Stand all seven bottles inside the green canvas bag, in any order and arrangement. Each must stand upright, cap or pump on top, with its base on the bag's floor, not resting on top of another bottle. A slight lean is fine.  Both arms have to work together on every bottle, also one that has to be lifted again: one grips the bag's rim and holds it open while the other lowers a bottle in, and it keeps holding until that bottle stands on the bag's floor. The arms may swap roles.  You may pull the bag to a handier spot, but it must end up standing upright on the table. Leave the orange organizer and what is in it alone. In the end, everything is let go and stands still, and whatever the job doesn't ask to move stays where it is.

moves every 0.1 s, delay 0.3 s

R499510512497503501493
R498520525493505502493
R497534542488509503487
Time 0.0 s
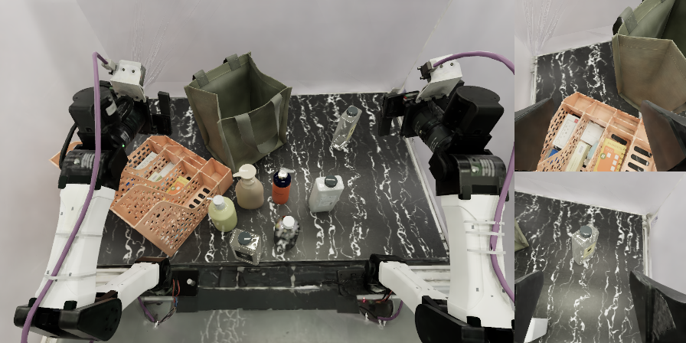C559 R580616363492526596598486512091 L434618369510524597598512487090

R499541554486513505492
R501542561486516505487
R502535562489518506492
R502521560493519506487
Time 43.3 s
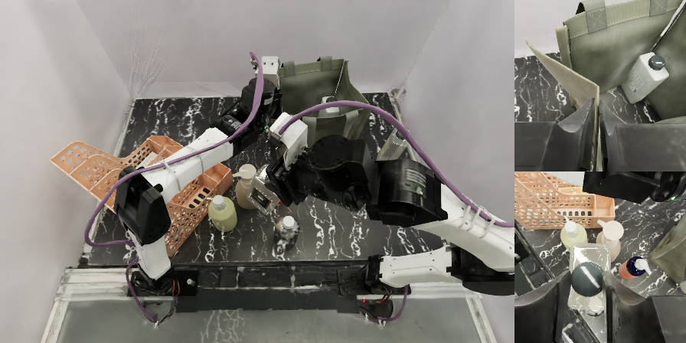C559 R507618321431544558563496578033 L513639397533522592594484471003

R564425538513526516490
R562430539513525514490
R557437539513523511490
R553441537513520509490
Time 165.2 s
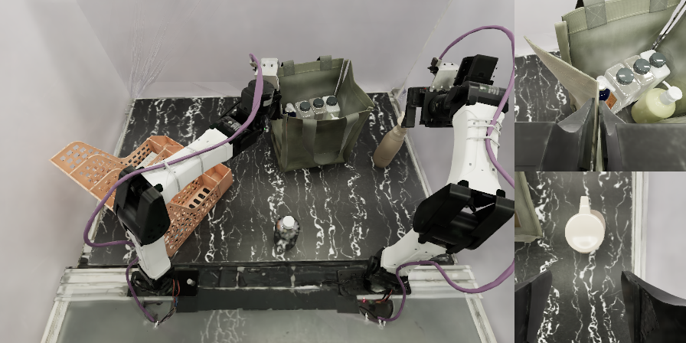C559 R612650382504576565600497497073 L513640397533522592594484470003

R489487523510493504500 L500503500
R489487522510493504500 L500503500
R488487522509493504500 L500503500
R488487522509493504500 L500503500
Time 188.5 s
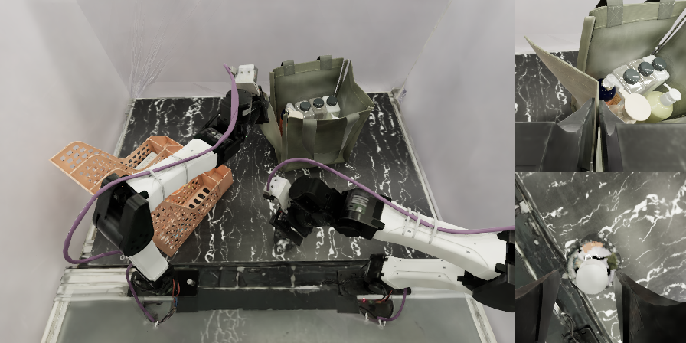C559 R516673314444578528545500589057 L504641395535516592592473470003

hold
hold
R501499501500500500460
R501499501500500500460
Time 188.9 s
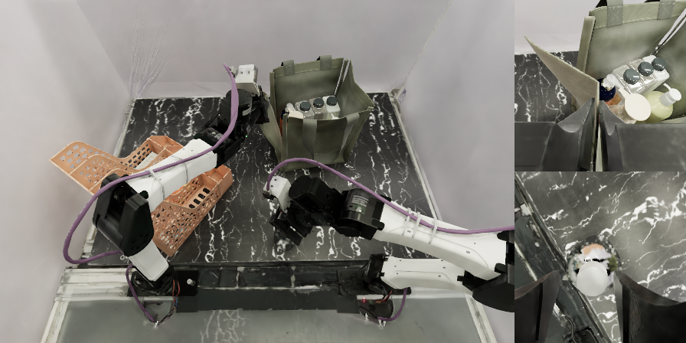C559 R516673314443577528545501589057 L504641395535516592592473470003

R500499500500500500460
R500500499499500500471
R500500499499499500471
R500500499499499500471
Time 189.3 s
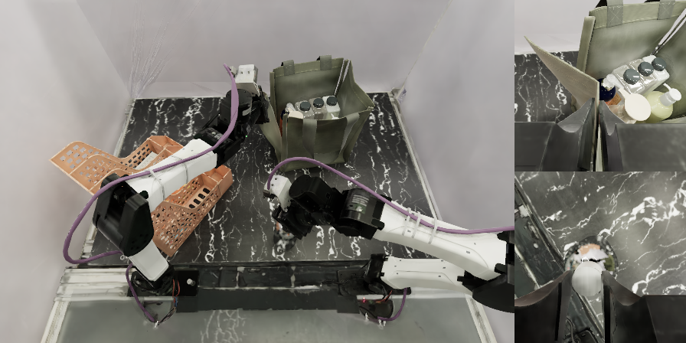C559 R516673315443577529546500589030 L504641395535516592592473470003

R500489499
R499479499500499501490
R503461501501501502490
R505445504502503504490
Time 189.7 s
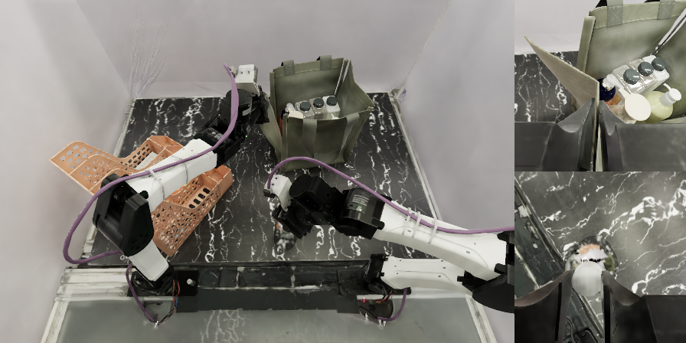C559 R516673315443577529546501589030 L504641395535516592592473470003

R513434508503507506490
R520431510504510506490
R528431511504513507490
R532431512505515508490
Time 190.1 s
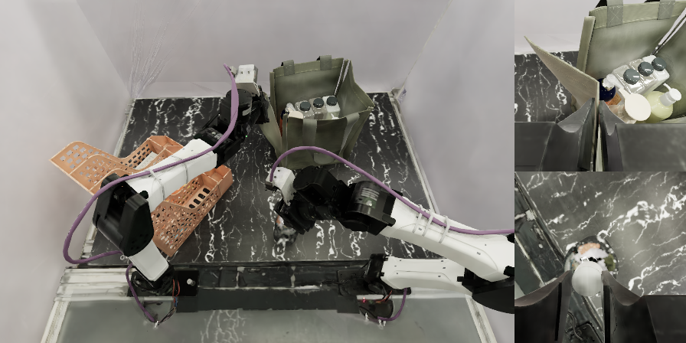C559 R516662316441575531547501588030 L504641395535516592592473470003

R535431516507517508490
R536432518507518508490
R535433521508518507490
R534435524508519507490
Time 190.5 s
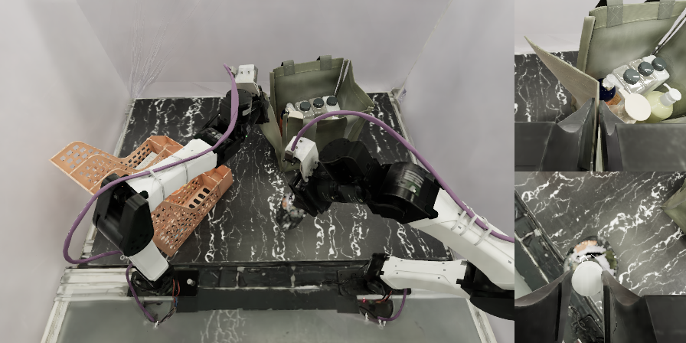C559 R521643319439569539555502583030 L504641395535516592592473470003

R531439528508519506490
R530442531508519506490
R530445537509519505490
R529447541510519505490
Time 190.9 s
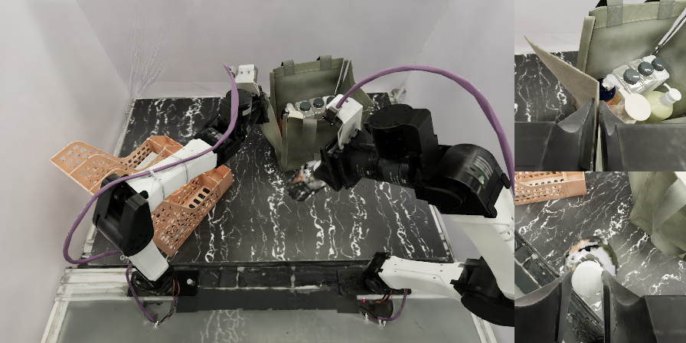C559 R532618327441556558571502570030 L504641395535516592592473470003

R525455549509518504490
R522461554509516503490
R518475561508514502490
R515485565507513501490
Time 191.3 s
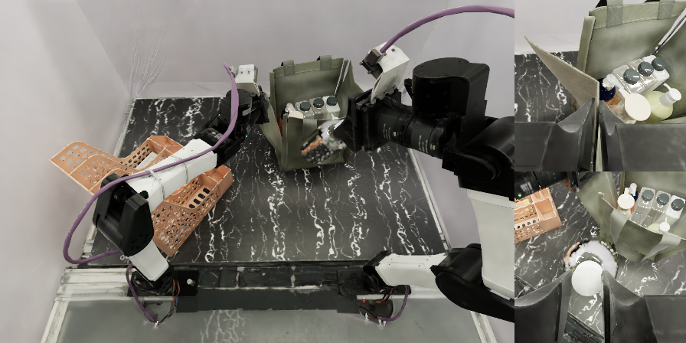C559 R541601340452546575585503552030 L504641395535516592592473470003

R510492559507510501490
R506489555509508501490
R503485543511506502490
R503483534511504502490
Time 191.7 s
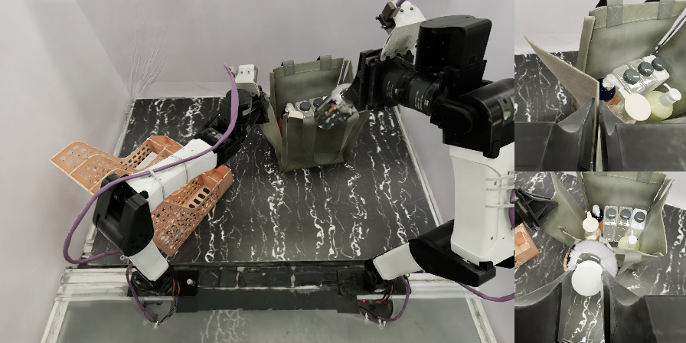C559 R548597359468544584594503535030 L504641395535516592592473470003

R502483522510503501490
R501485515508502501490
R500488510506501500490
R500489509506501500490
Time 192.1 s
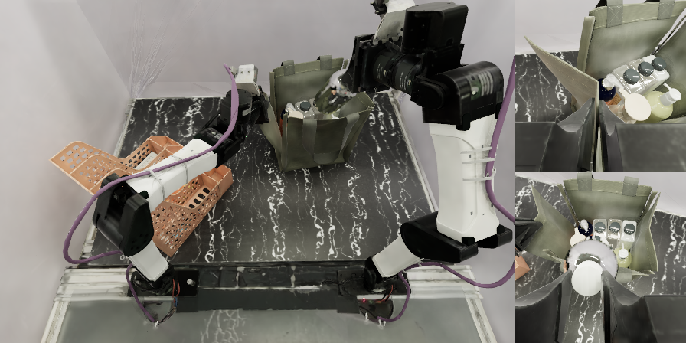C559 R549597371472541587596503529030 L504641395535516592592473470003

R500489508506501500490
R500488507506501500490
R501490505505501500490
R501493504504501499490
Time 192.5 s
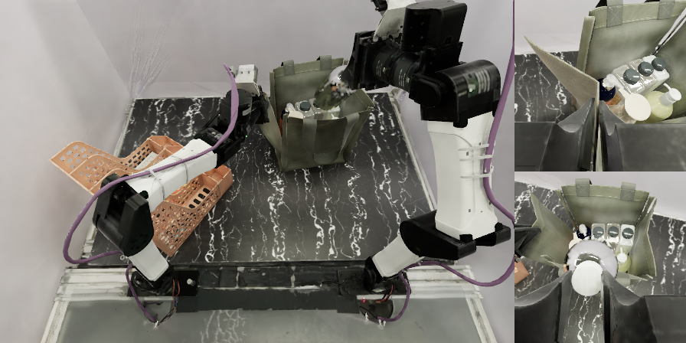C559 R549597373472540588596503529030 L504641395535516592592473470003

R500495502
R500497501
hold
hold
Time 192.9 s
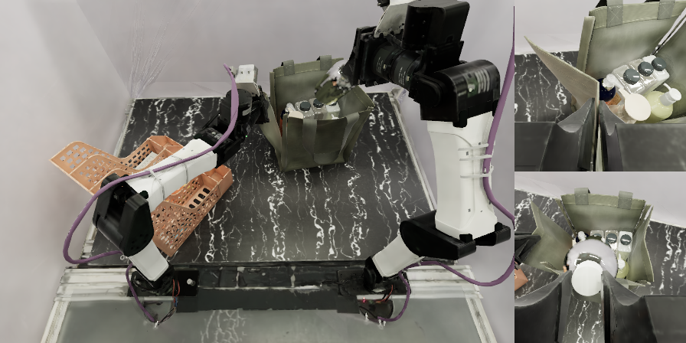C559 R550595374473536589596502528030 L504641395535516592592473470003

hold
hold
hold
R498513506495499499490
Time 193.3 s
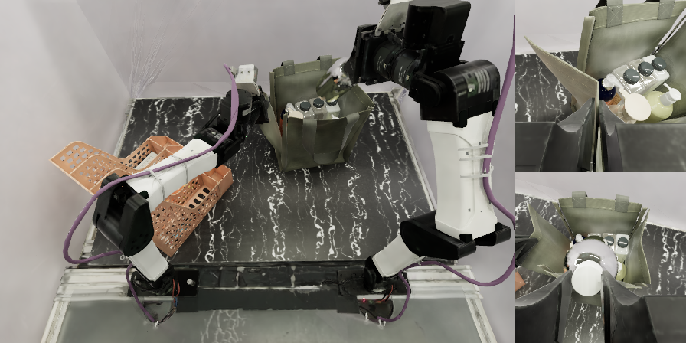C559 R550594375474535590596501527030 L504641395535516592592473470003

R496524514491499498490
R494543523485499496490
R491557528480499495490
R492567526476499494490
R494569523475499494490
R495568519476499495490
R496565516477499495490
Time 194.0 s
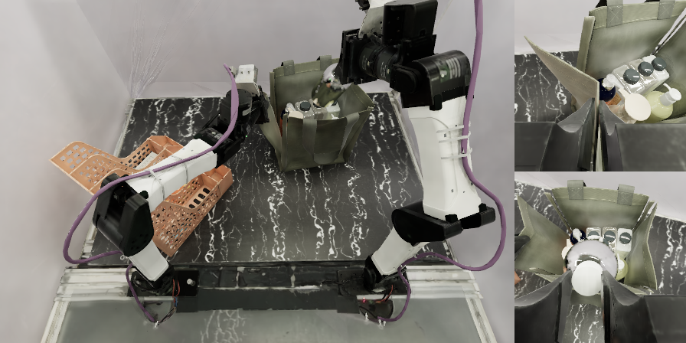C559 R547605383476546586596500527030 L504641395535516592592473470003

R497557511481499497490
R498551508483499498490
R499542504487499499490
R500537503489499499490
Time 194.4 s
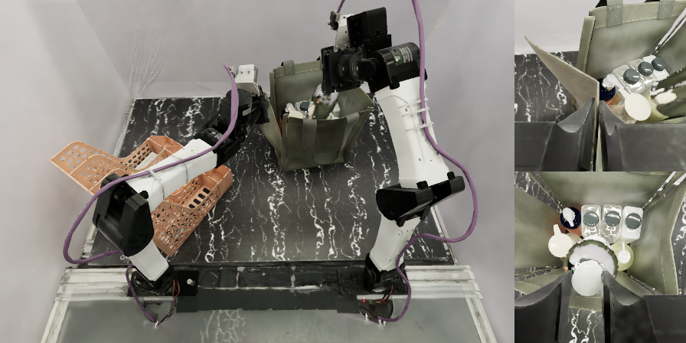C559 R545626392480565574596499527030 L504641395535516592592473470003

R499538503490499499490
R498538505492499500490
R498538504493499500490
R498537503495500501490
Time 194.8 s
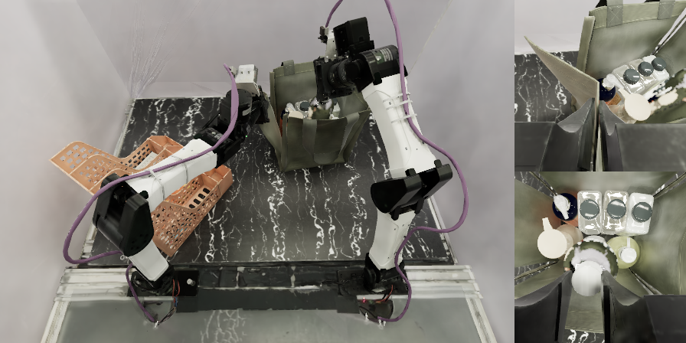C559 R544637395482573567596499527030 L504641395535516592592473470003

R499531501
R502528498
R503521497
R503516497
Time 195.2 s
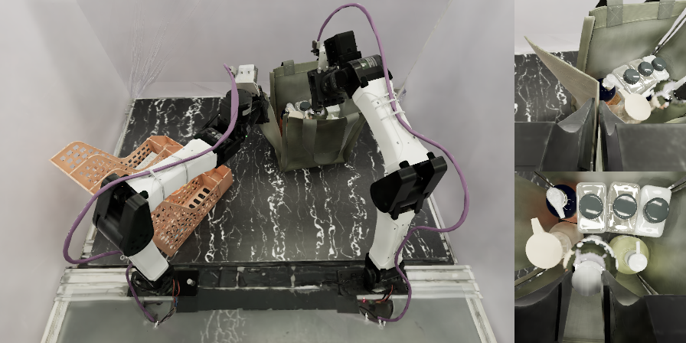C559 R542649397482577561596500528030 L504641395535516592592473470003

R503517496
R503520497
R503523497
R503523498
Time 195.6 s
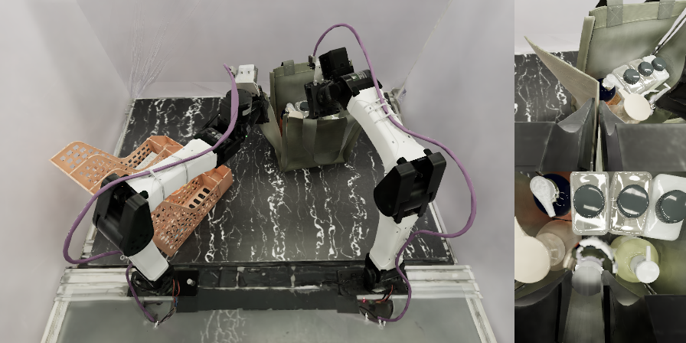C559 R542660398482578560596500528030 L504641395535516592592473470003

R503523497
R503522497
R503512496
R503505494
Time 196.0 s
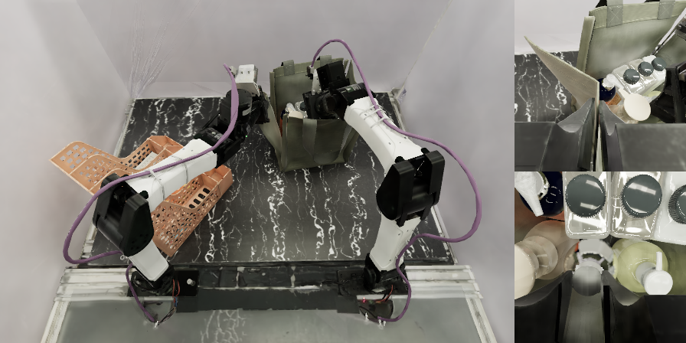C559 R542669398482578560596500528030 L504641395535516592592473470003

R503505494
R503505493
R503505493
R503505493
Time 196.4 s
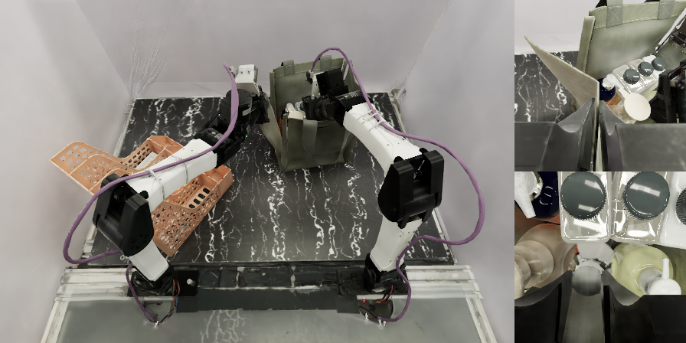C559 R542672399482576563596500528030 L504641395535516592592473470003

R503505493
R503505493497500500490
R503505494497500500490
R502505494497500500490
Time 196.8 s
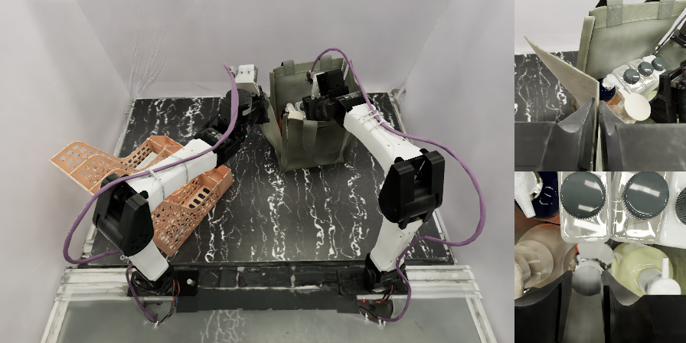C559 R542672399482575563596500528030 L504641395535516592592473470003

R502505494497500500490
R501505495497500500490
R501505495497500500490
R501505495497500499490
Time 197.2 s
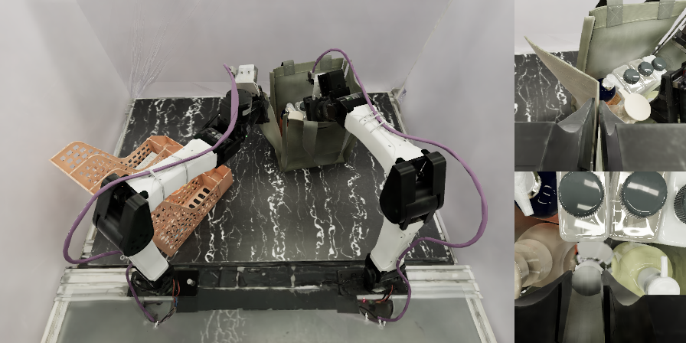C559 R543672399481575563596500528030 L504641395535516592592473470003

R501504495497500499490
R501504496497500499490
R501504496497500499490
R501504496
R501504496
R501504496497500499514
R501503496498500499512
R501503497498500499511
R499499503
R497495508504500501500
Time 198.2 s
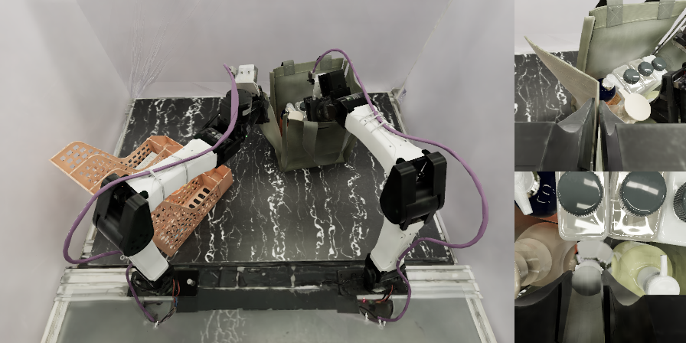C559 R543672398482576562596501528035 L504641395535516592592473470003

R496494509504500502500
R496483509504500502500
R496471509504500502500
R497456508505500502500 L508499502499500503498
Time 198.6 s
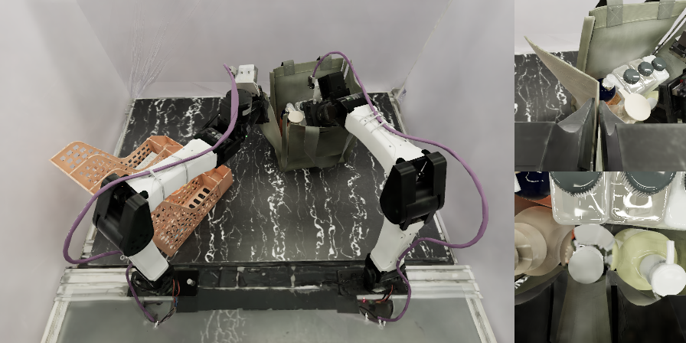C559 R544674395483579558596500528041 L504641395535516592592473470003

R498446505505500502500 L517497504498500507498
R500435499507501502500 L525496506498500510498
R501429494509502502500 L528497507498499511498
R503428488513505503500 L526498507498499511498
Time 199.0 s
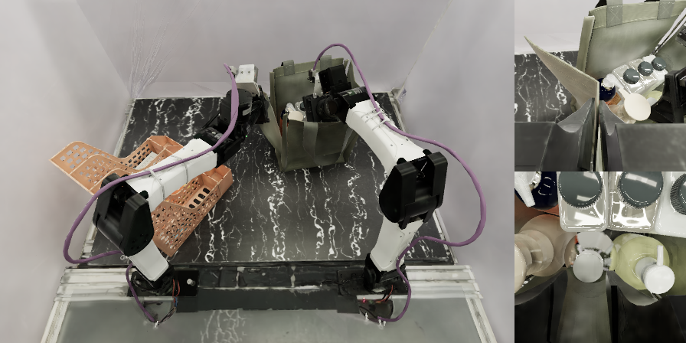C559 R543667397482577561596501528041 L505641395535517592592474470003

R504428482518508505500 L526498508498499511498
R508429467520509505510 L518499506499499507538
R509425455522509505510 L509500505500498503538
R520434447519508504517 L502487503501499500540
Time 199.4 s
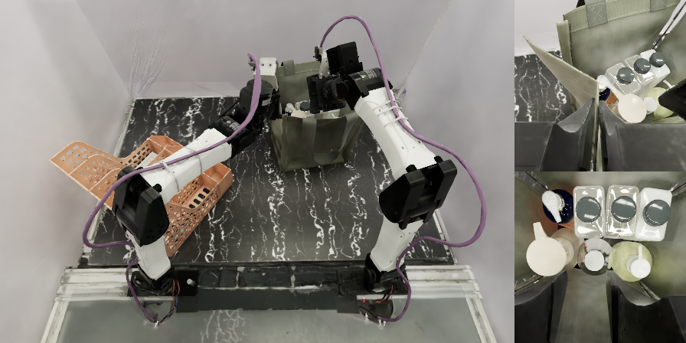C559 R543649397481571567597501526041 L513640397533523591594485470003

R531445445515508503510 L504474501502500499520
R544459452512508502507 L502456499506500497516
R553468458509509500500 L500436498513500494507
R551477469507508499500 L482428489517499492500
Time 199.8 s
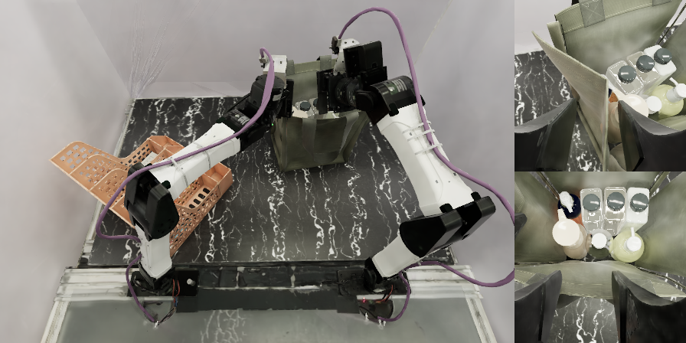C559 R546630382482559579598502521056 L515641398529529591596490472046

R542482476505505499500 L464422482519497491500
R526489483504500498500 L444425477518496491500
R517493488503498498500 L433427476517495491500
R507496493502497498500 L431437485515495492500
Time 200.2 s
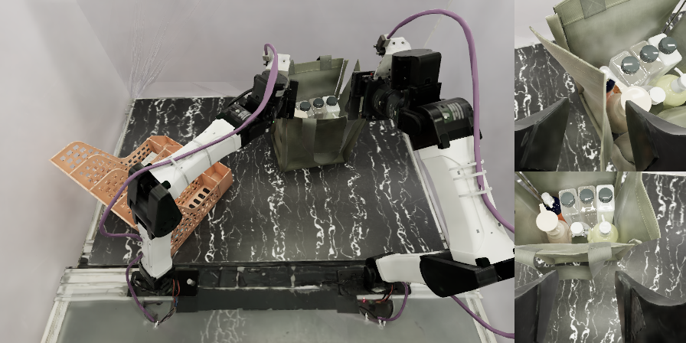C559 R562620370490550586599503510059 L514640395528535589596495472057

R502495496502497498500 L436451491512496494500
R499495498502497498500 L453462494510499495500
R500495499502498499500 L467468495508501495500
R500494499503498499500 L479468496509502495500
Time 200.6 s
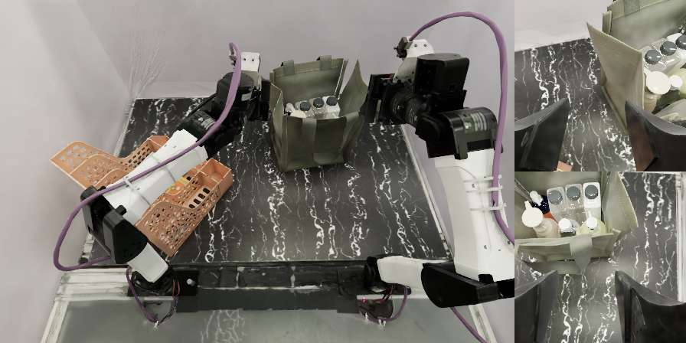C559 R568618366491550586600503508059 L493630386523531592597496477057

R500494500503498499500 L485466498510502494500
R500494500503499499500 L492464500512502494500
R501494500503499499500 L496462502513502493500
R501495500 L499460503514502493500
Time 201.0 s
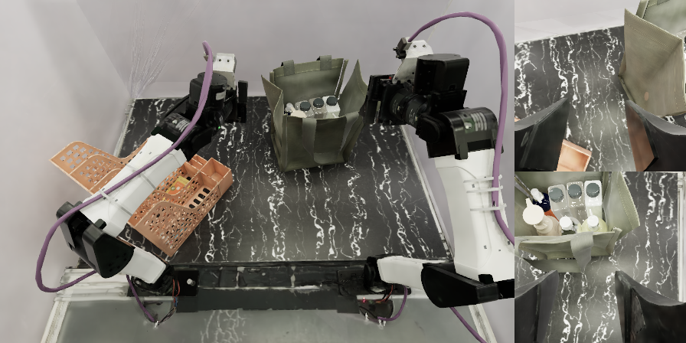C559 R568619366491550586600503509059 L482631384521534592598497479057

R500496501 L500460504514501493500
R500497502 L499459504515501493500
R499499503 L499458504515500492500
R499500502 L500459505515500492500
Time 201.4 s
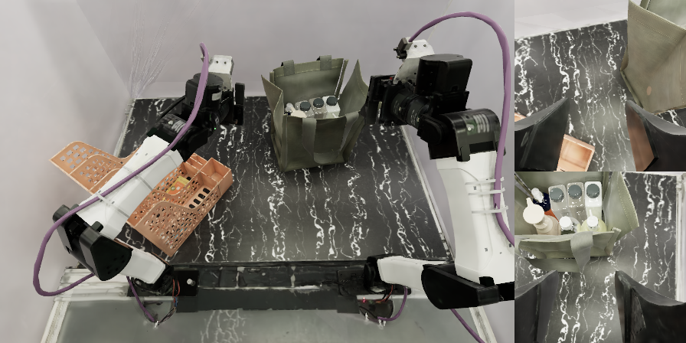C559 R568618365490549587599501511059 L480632383522537590598497478057

R500501502 L502464507513500492500
R500502501 L504473508511500494500
R500502501 L505482509508500496500
L505487507506500496500
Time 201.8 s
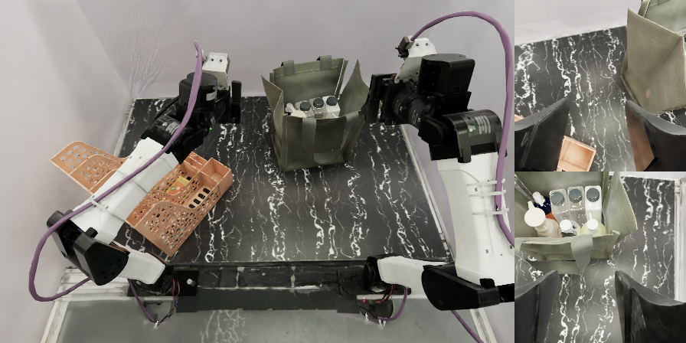C559 R568617365490547587599501511059 L479627382522532592597496478057

L504491505504500497500
L503495504
L502500502
L502502501
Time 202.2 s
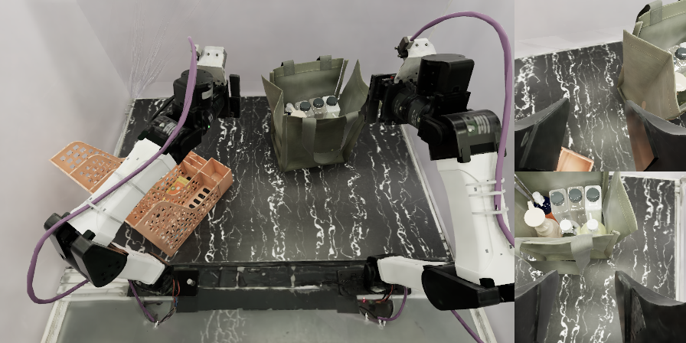C559 R568617366490548587599501511059 L479623383524525594597494477057

L501503501
L501504501
L501504501
L501504500
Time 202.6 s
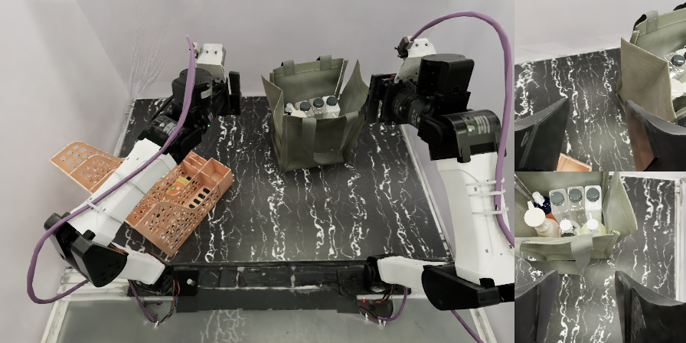C559 R568617366490548587599501511059 L480621384524522595597494477057

L500502500
hold
hold
hold
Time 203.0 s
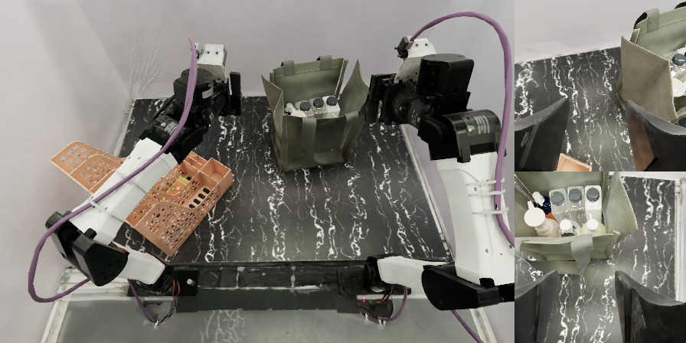C559 R568617366490548587599501511059 L480622384524523594597494477057

hold
hold
hold
hold
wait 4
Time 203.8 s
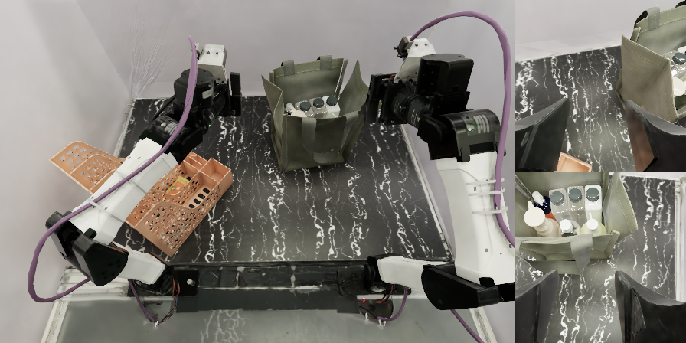C559 R568617366490548587599501511059 L480622384524524594597494477057

hold
hold
hold
hold
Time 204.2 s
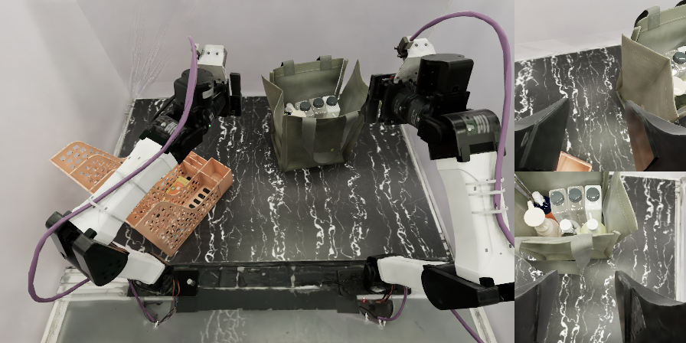C559 R568617366490548587599501511059 L480622384524524594597494477057

done
